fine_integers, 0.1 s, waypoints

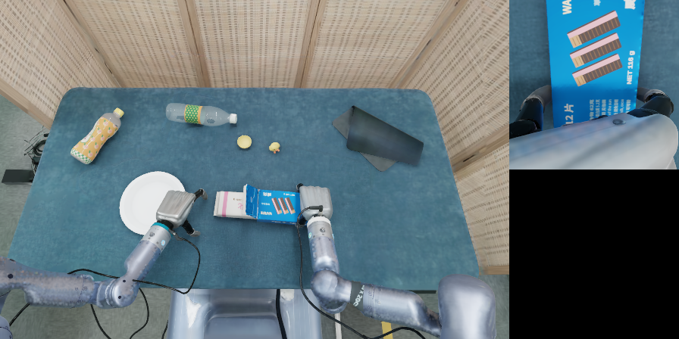R 403 -149 39, 0 24 -97, 100 -1 0, 88, tips 5 74 138, -2 150 142, -12 76 84, -30 80 77, -49 79 77. L 367 147 27, -5 -57 -82, 100 -7 -1, 94, tips 7 67 136, 15 151 141, 24 86 75, 38 85 65, 53 88 52. Camera 197 -29 835, 37 2 -93, 6 -100 0
40271,-14867,3873,-21052,-20864,-2526,8841,508,7429,13798,-231,14960,14223,-1223,7649,8409,-2971,8022,7660,-4946,7916,7742,36721,14668,2705,19467,18301,-6197,9397,718,6663,13590,1464,15116,14119,2376,8599,7501,3848,8510,6473,5253,8757,5224

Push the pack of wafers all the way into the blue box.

40279,-14846,3881,-21018,-20885,-2525,7507,507,7378,13829,-233,14949,14226,-1223,7649,8409,-2971,8022,7659,-4946,7916,7742,34559,13383,2365,19186,17438,-7184,10044,718,6752,13548,1492,15031,14130,2376,8599,7501,3848,8510,6471,5254,8757,5225
